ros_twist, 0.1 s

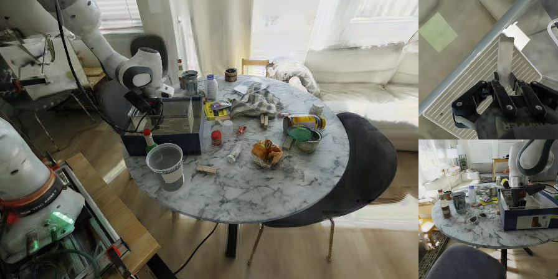R 458 128 23, -15 10 -98, 9 99 9, 23. Camera 125 -572 576, 52 52 -68, 67 -74 -6

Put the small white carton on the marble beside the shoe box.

twist: {linear: {x: 0.013, y: -0.009, z: 0.102}, angular: {x: 0.02, y: 0.00, z: -0.01}}
gripper: {position: 0.000}
